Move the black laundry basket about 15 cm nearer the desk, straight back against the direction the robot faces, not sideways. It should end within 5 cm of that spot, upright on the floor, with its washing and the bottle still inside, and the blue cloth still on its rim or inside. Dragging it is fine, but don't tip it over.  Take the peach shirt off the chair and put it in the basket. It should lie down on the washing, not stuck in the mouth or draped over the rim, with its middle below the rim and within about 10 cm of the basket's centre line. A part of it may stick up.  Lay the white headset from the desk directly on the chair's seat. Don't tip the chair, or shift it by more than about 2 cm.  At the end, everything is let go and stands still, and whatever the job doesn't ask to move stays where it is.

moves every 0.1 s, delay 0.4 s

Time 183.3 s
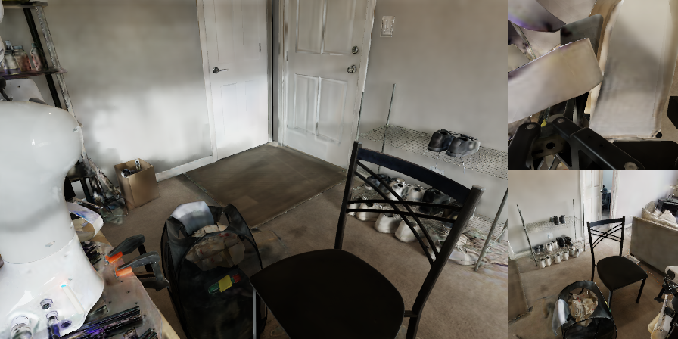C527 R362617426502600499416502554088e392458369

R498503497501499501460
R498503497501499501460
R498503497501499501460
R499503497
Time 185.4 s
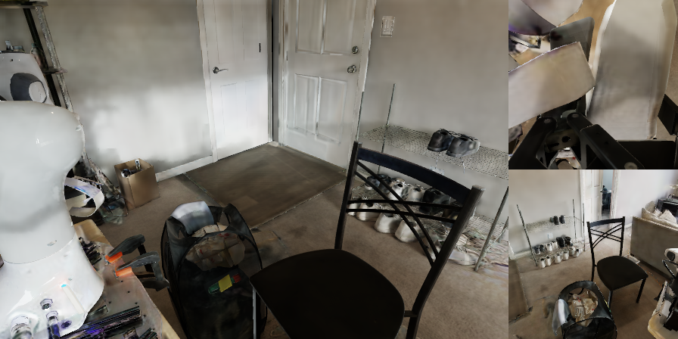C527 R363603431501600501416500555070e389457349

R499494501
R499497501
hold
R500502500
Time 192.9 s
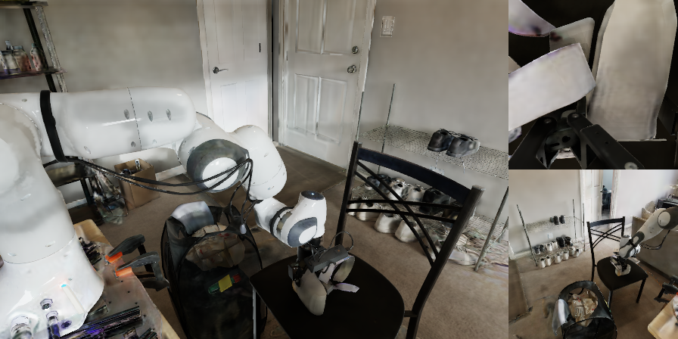C527 R539706440500600500411500455070e472559391

R497502498
R497502498
R497502498
R498502498
R498502498
R498502498
R498502498
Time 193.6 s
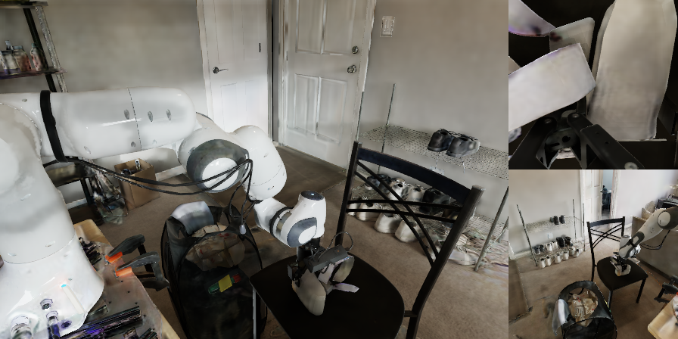C527 R538707441500600500411500455069e472559391

R498502498
R498502498
R498502498500500500518
R498502498500500500518
R498502498500500500518
R502499500500500499512
R508493501
R511491502
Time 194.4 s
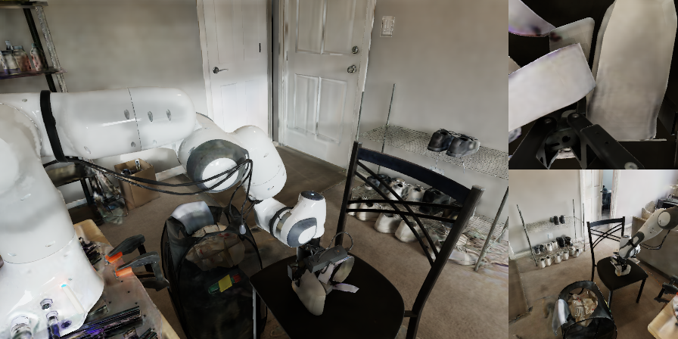C527 R538707440499600500411499455073e472559391

R511491502
R509492502
R507494501
R504497499
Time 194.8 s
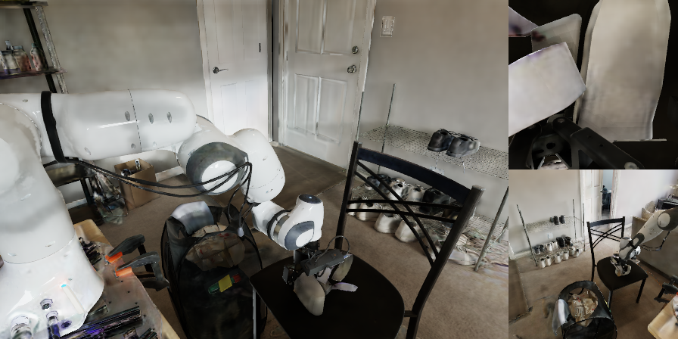C527 R535709440498600499411498455088e472560391

R501499498
R499501498
R498490499
R498478499
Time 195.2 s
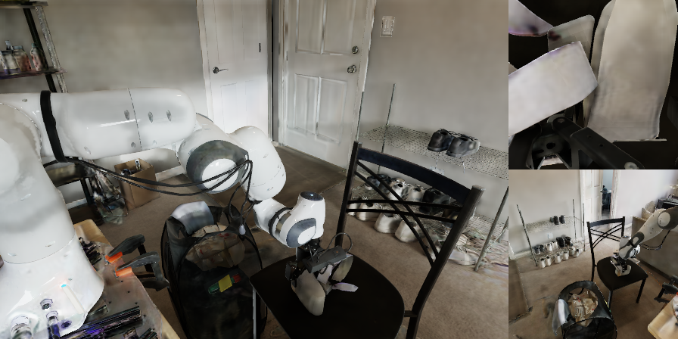C527 R538707440499600500411499455088e472559391

R497458499
R497440498
R492427494
R487419490
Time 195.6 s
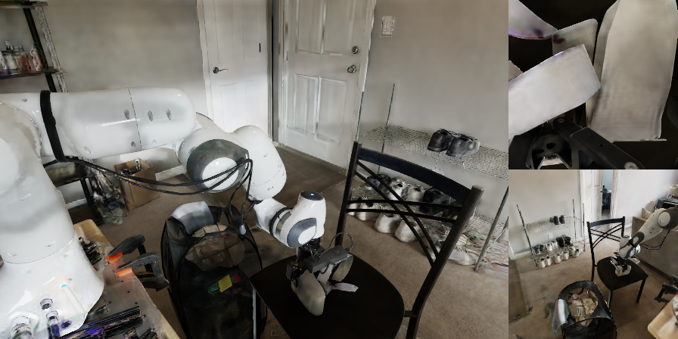C527 R539706440500600500410500455088e473557391

R481422485
R477426481
R476441482
R478454485
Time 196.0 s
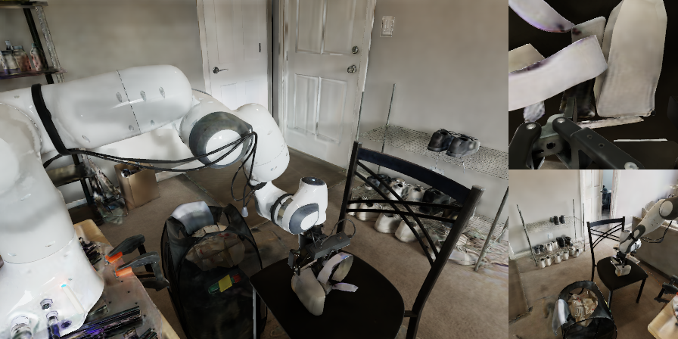C527 R540692442502600500410502456088e474544392

R482472490
R486485495
R490494498
R493498500
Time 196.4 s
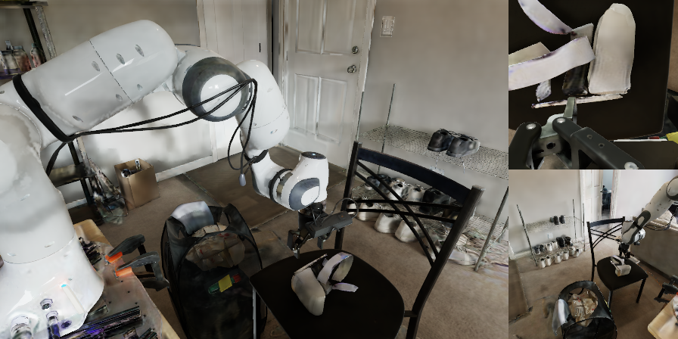C527 R538672439501600499410501456088e474524390

R496498501
R500498502
R502497502
R502498502
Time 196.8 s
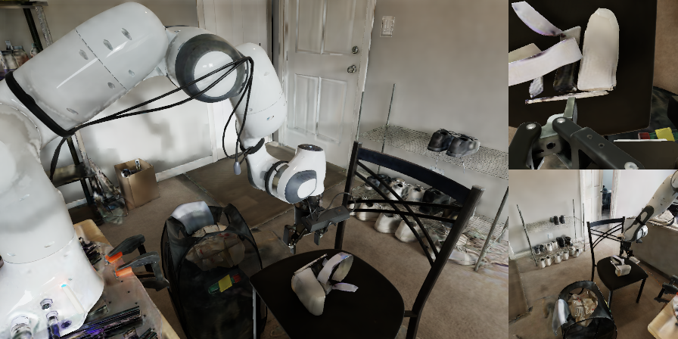C527 R535668436500600498410499456088e473516389

R501499501
hold
hold
hold
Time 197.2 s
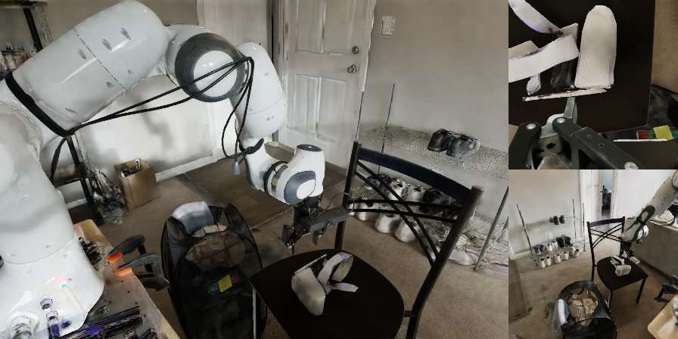C527 R534667437500600500410500456088e474516388

hold
hold
hold
hold
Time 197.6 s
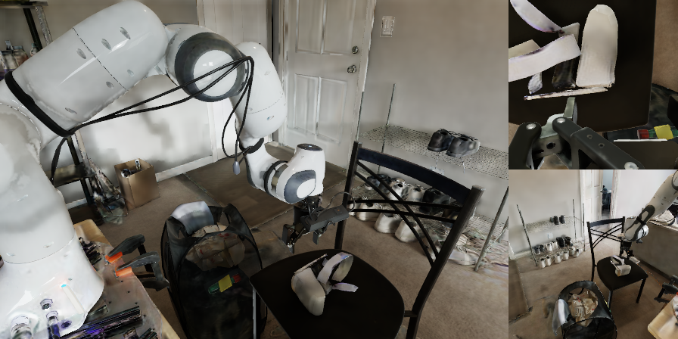C527 R534667437500600500410500455088e474515388

hold
hold
hold
hold
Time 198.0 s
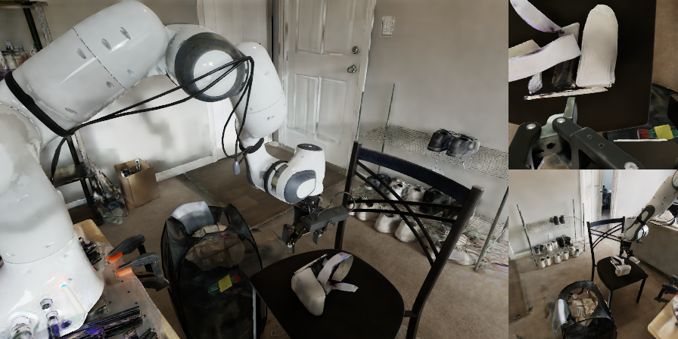C527 R534667437500600500410500455088e474515388

hold
hold
hold
hold
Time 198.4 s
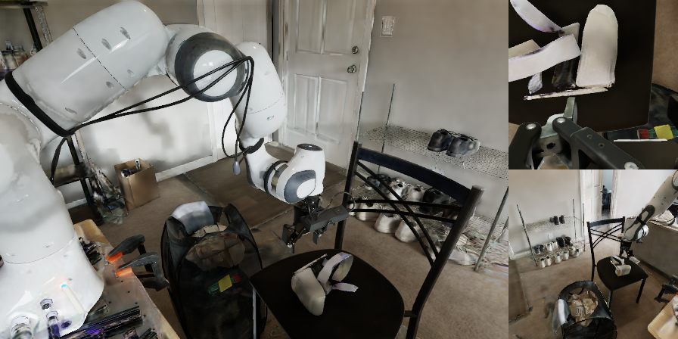C527 R534667437500600500410500455088e474515388

done
